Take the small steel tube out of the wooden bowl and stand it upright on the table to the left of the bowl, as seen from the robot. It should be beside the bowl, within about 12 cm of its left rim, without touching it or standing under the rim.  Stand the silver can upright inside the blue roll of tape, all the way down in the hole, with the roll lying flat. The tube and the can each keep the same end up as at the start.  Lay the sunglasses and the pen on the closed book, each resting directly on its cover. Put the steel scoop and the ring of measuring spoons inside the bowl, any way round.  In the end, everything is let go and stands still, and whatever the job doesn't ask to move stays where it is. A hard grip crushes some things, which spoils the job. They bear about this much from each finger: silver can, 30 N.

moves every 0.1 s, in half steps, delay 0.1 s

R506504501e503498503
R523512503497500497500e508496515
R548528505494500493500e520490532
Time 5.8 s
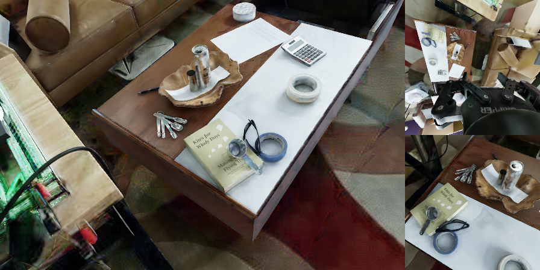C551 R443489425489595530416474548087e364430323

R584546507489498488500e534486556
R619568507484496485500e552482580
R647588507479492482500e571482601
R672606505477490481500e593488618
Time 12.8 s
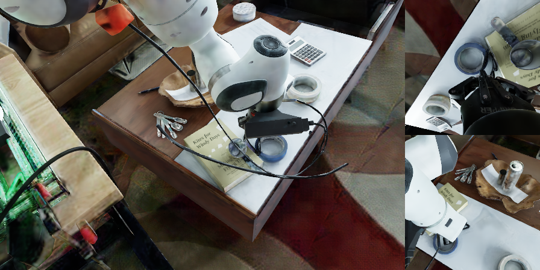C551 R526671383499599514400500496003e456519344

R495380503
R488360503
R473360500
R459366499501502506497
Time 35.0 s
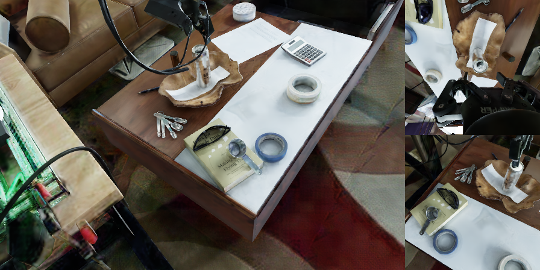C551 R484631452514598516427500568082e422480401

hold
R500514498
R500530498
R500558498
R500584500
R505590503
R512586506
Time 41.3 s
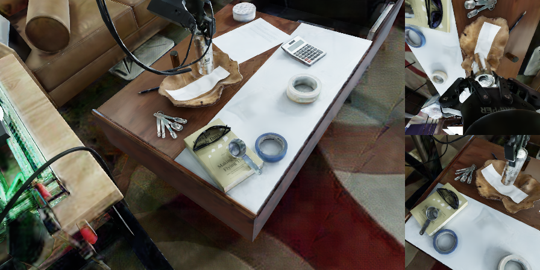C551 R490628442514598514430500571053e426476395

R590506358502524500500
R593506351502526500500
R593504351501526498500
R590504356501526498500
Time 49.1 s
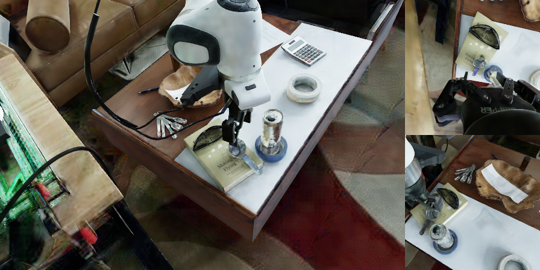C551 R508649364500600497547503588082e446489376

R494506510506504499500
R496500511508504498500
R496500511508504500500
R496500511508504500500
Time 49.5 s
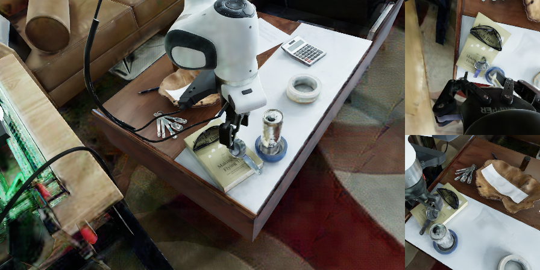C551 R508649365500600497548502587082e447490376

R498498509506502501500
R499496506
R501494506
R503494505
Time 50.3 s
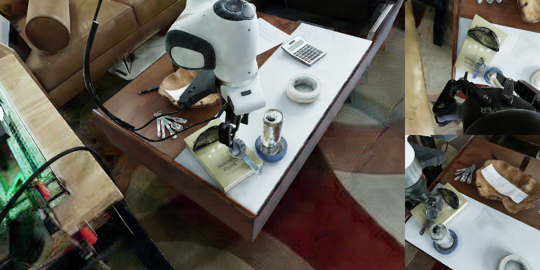C551 R508649366501600500549500587082e447490374

R496500499
R496500499
R496500499
R496500499
R496500499
R496500499
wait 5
R499516502
R499534502
R497566505500502500500
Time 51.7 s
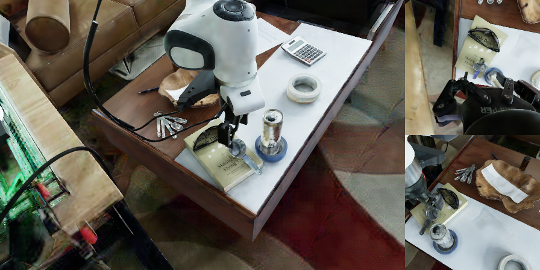C551 R507650366500600500549500587082e447491374

R499596504500504500500
R507604503
R515602501497504495500
R520586499496504493500
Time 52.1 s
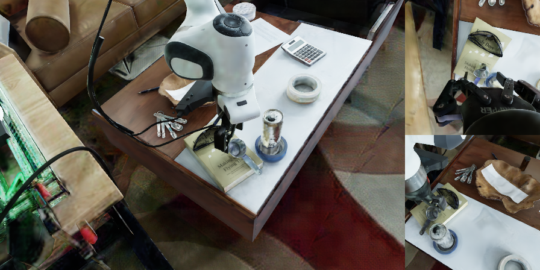C551 R504659367497600501550500587082e449497374

R525572500496504493500
R525552500498504492500
R525536500498506492500
R524528498498506492500
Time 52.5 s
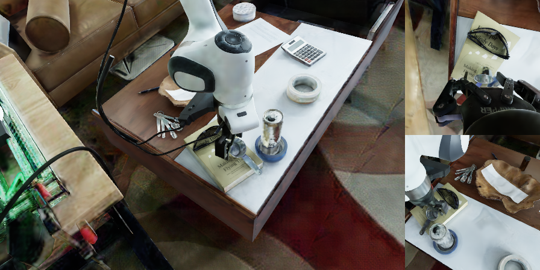C551 R504665367497600501550500587082e450503374

R522522497496504493500
R520522497496504493460
R516522498496504493460
R512520497497504495460
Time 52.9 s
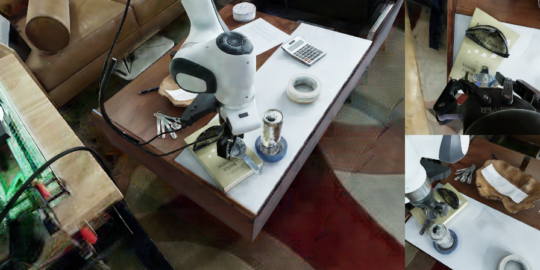C551 R506666367499600501550500586067e450504373

R508516498497502497463
R506510499498502499473
R504502499498500499476
R504502499498500499476
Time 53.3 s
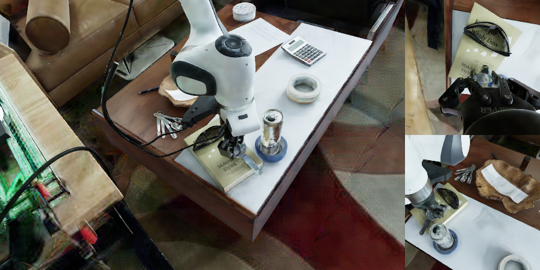C551 R506667367500600501552500586054e450506373

R501502498498498499476
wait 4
R501488498
R500476498
R500446498
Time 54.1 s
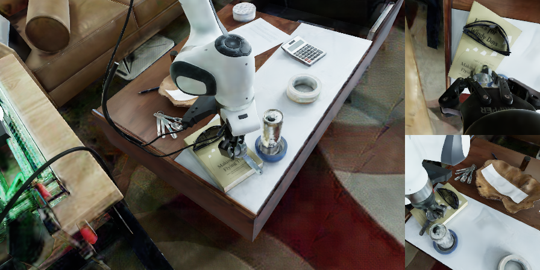C551 R507667367501600500552500586054e450505374

R498418499
R493392506
R482374512
R472386519
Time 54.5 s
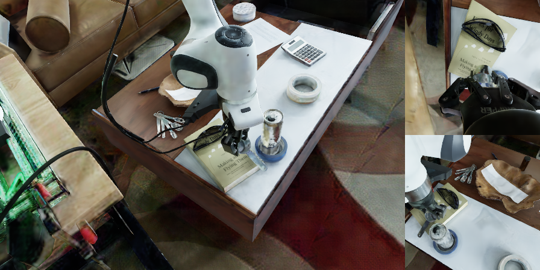C551 R510660368503600499551499586054e449500375

R462402521502502508490
R458430514502502508490
R460452503500502510490
R464464496500502510490
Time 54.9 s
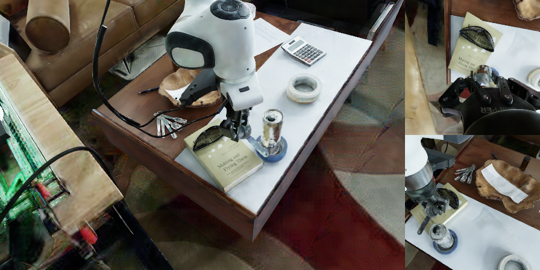C551 R509651371504600500551498586054e447493377

R470470493500500508490
R474470496502500508490
R477470497502500508490
R479472499502500508490
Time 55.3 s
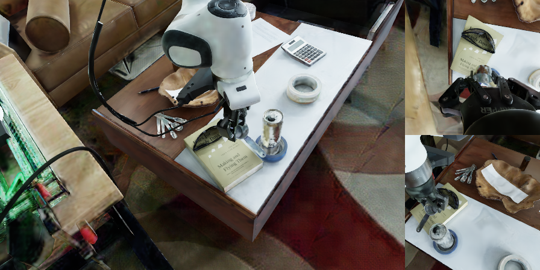C551 R507651370503600499552499586054e446491377

R486476501
R492484502
R496494501
hold
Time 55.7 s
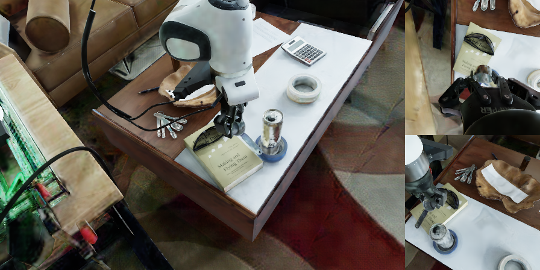C551 R505647371500600500551500586054e445487377

R500508498
R502508500
R504508499
R506508501
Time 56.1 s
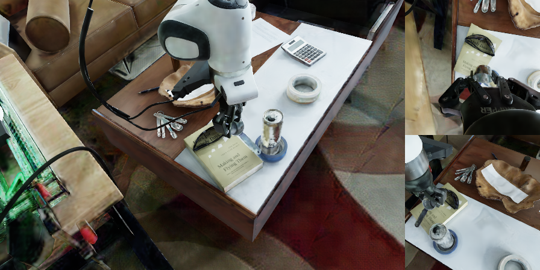C551 R505647370500600500551500586054e445487377

R506508501
R506508501
R506508501
R506506501
R506506501
R506506501
R504504501
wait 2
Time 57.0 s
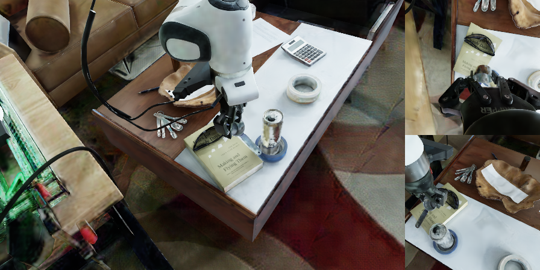C551 R505648371500600500551500586054e445488377

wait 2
R493500514499500496490
R486500528
R467502561496498491490
R451504589493496487490
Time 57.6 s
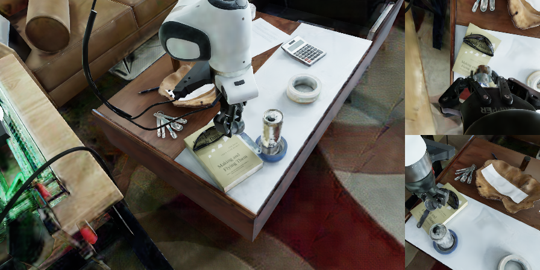C551 R505648374501600500551500586054e443488380

R431506619490496482490
R417508636489496480490
R412508642489496478490
R411506640489496478490
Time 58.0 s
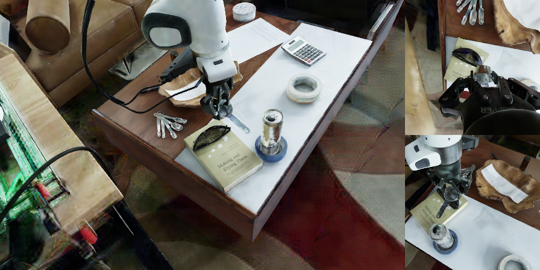C551 R495650395510599496548499588054e434490393

R418504632486496476490
R426502624486496475490
R431502625486496475490
R435506628488496474490
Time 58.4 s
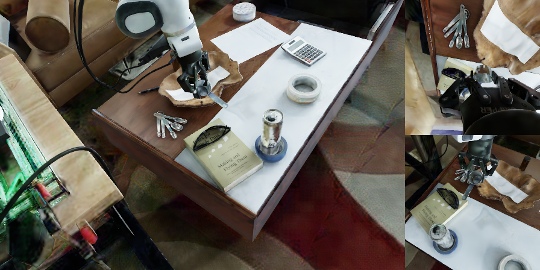C551 R481650418520597490545500589054e412494410

R438512629488498476490
R441516627489498478490
R456532603489498480490
R472548581490498484490
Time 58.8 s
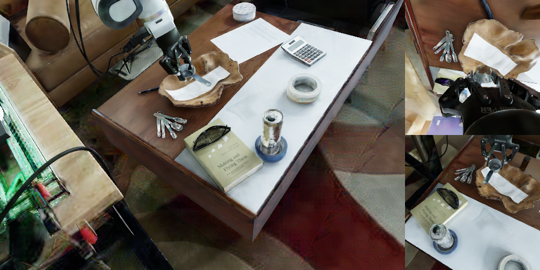C551 R468651440531594486543499590054e387504420

R490572545491498490490
R507590523492500494490
R517588504
R520578497
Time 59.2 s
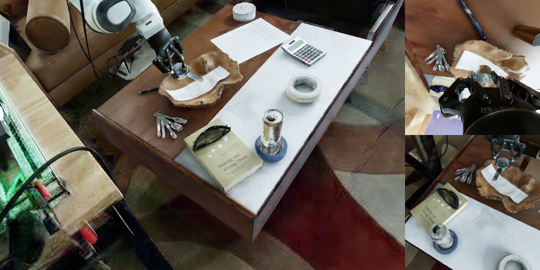C551 R465661447537592484542499591054e376516421

R518562498e533554490
R512548499e535536492
R511530502
R506518501501504506490
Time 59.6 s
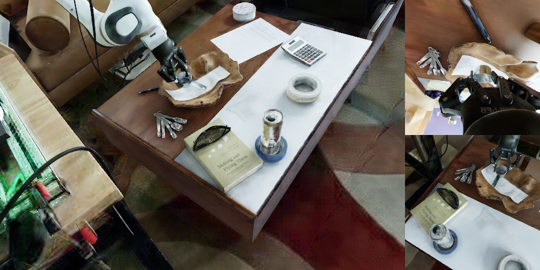C551 R467669446539591483541500591054e378524420

R502510501501504506490
R500508500501502506490
R498506499501502506516
R497508497501502506516
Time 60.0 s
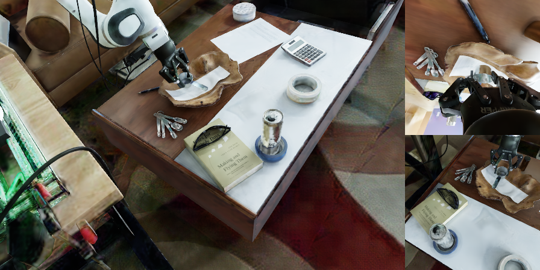C551 R467669447538591483541499591054e379525420

R499506496501502506516
R500502498501502504508
hold
R496496501
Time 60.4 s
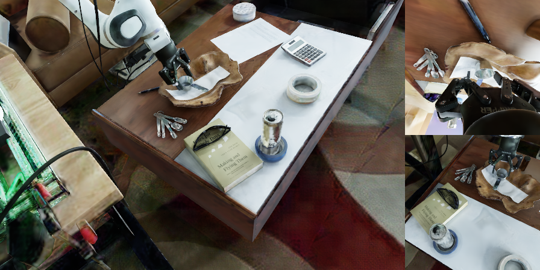C551 R468671446537591483543499590070e381525420

R494496501
R494496499
R496496499
R498494499
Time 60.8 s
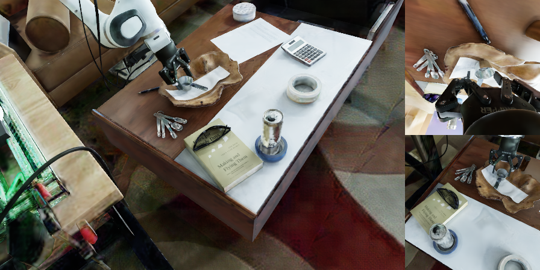C551 R467671447537592484543499590070e381525420

R499496496
R499496494
R499498494
R499498494
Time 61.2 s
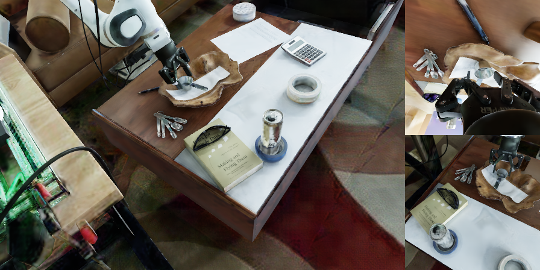C551 R467670447536592484542499591070e381525420

R499498496
hold
hold
hold
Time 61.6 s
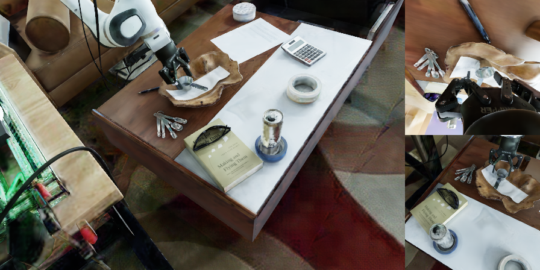C551 R467670446536592483542500591070e381524420

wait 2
R498482500
R500462500
R494424493
R489392488
R468394458509508514478
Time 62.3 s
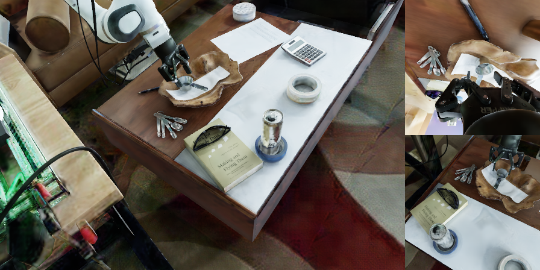C551 R467664446535592483542500591070e382517420

R447408432517518527478
R422444395528528543482
R418472377532532548492
R440478401529528538500
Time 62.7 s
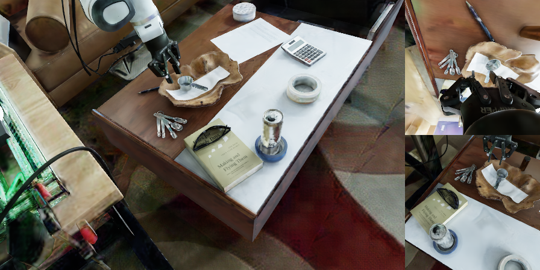C551 R455657434516598489552502585047e394499417

R454492408525522527500e693434404
R454512406519518518500
R451532415511512510500
R457544422503510503500
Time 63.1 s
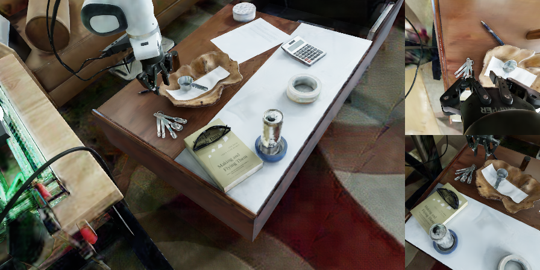C551 R448656422499600501559500581047e420489405

R475540446497506497500
R488534466495504495500
R495530479494504493500
R500526484494504493500
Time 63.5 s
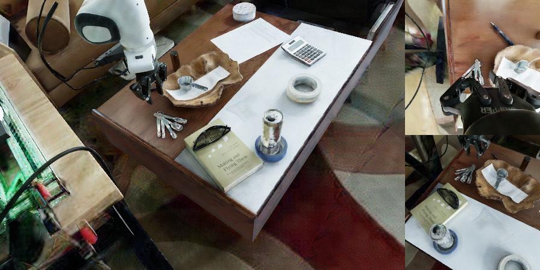C551 R444658418497600502560500580047e430491398

R504524481494504491500
R505524478494504491500
R504524481494504493500
R503520487495506497500
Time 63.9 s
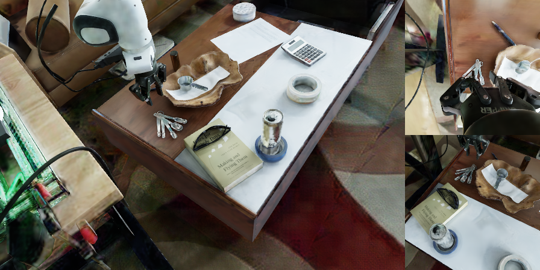C551 R444659416499600501560500580047e429492399

R505512497498506499500
R509504502
R507498504
R505496503
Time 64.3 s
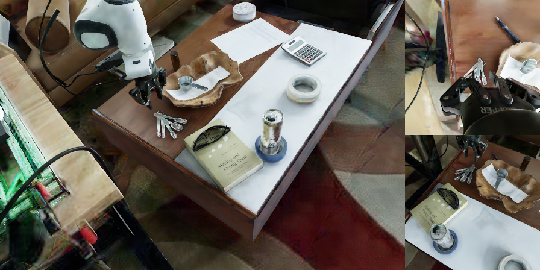C551 R444661415501600500561500579047e429494400

hold
hold
R496498499
R496498499
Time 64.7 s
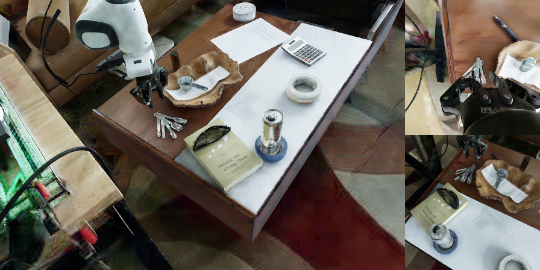C551 R445661415501600500562500579047e429494400

R494498499
R494498499
R496498499
R496498499
R496498499
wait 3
R498514500503498497500
R498530500505498495500
R497560503510498491500
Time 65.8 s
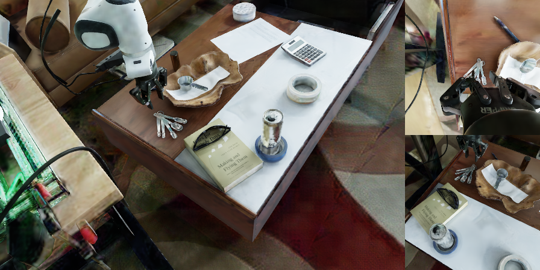C551 R444662416500600500562500578047e430497399

R499588504514496489500
R503596505516496488500
R510594506514498489500
R512578509510498489500
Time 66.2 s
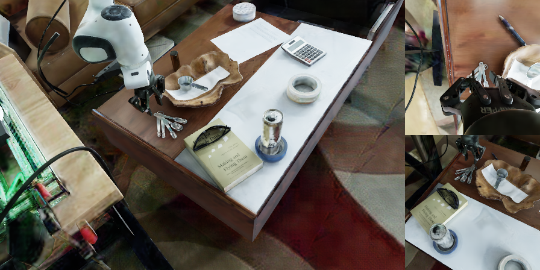C551 R442671414503600505561495579047e437506394

R516562517508498490500
R515540521506498490500
R514524524506498492500
R513514520506498492500
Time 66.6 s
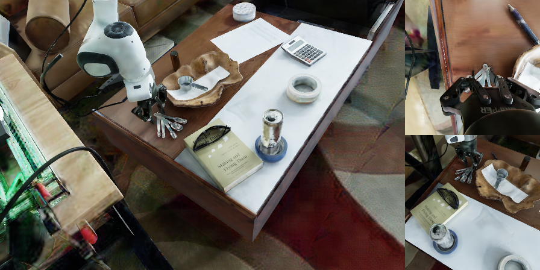C551 R442678414504600506562493578047e439514391

R514510517504496493500
R511510514504496493460e501518496
R511510512504496493460
R508510506503498495460
